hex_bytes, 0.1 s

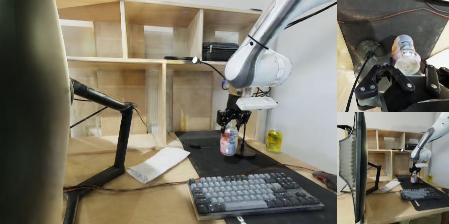R 265 182 595, -5 96 26, -98 1 -20, 64. Camera 339, 0 16 99, 100 0 0

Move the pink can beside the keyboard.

80080080080080080046C
